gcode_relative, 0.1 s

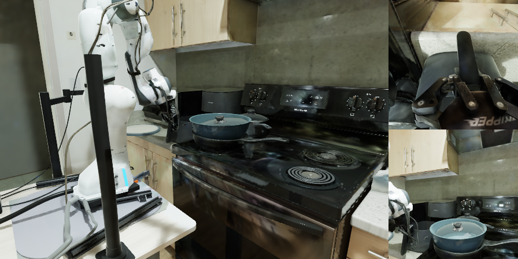R 436 192 59, 43 0 -90, 0 100 0, 35. Camera -333 -839 355, 65 72 -24, 74 -67 0

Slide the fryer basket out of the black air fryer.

G91 G1 X0.1 Y0.4 Z-0.1 A0.0 B0.0 C0.0 S0.0
